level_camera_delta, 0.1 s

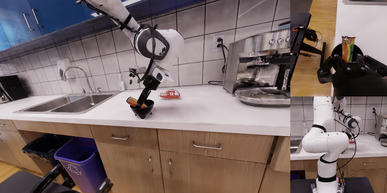R -57 191 475, -56 82 12, 22 1 98, 55. Camera 245, -4 30 95, 99 13 0

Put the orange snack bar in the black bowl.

R501497504501500500501
